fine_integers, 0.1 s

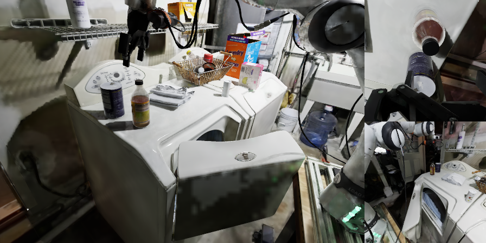R 777 91 248, 20 2 -98, -11 99 -1, 81. Camera 355 615 427, 34 -78 -52, -90 -43 7
77653,9068,24820,-1692,29361,90,8105

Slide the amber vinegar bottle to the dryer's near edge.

76522,7825,22622,-1686,29312,150,5768
